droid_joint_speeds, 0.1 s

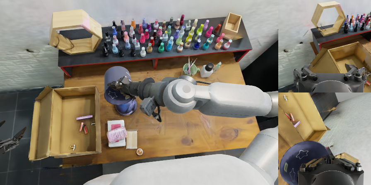R joints 22 36 -51 132 5 -26 -39, 404 83 396, 41 71 -57, 41 41 81, 5. L joints 134 -48 -112 -122 -52 34 48, 296 453 356, 75 -30 -59, -37 -93 0, 89. Camera 121 -1 1070, 33 -4 -94, -11 -99 0

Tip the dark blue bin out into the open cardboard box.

[0.02, -0.02, 0.00, 0.01, 0.02, -0.01, 0.00, 1.00, 0.00, 0.00, 0.00, 0.00, 0.00, 0.00, 0.00, 0.00]
